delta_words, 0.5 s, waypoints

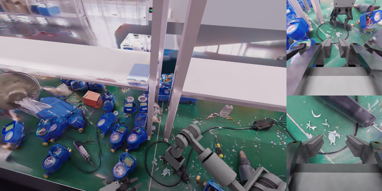R 163 885 272, 0 100 1, 69 0 -73, 58. L -27 778 172, 60 64 47, 62 -1 -78, 17. Base. Camera 954, 0 71 71, 100 -1 0

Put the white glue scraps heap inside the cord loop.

R right 39 up 64 away 7 tipaway 0 open 2 L right 0 tipaway 0 open 1
